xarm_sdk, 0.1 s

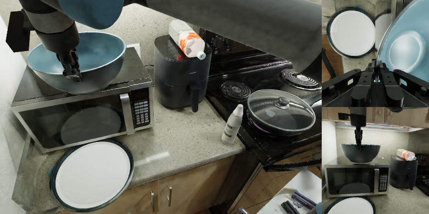R 600 358 415, 27 -9 -96, 92 -28 29, 5. Camera 124 418 683, 61 -42 -67, -57 -82 0
arm.set_servo_cartesian([600.0, 358.0, 415.2, 163.4, 0.1, 73.1])
arm.set_gripper_position(52)

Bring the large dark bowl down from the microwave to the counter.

arm.set_servo_cartesian([567.6, 344.1, 422.9, 163.0, 0.2, 72.8])
arm.set_gripper_position(1)
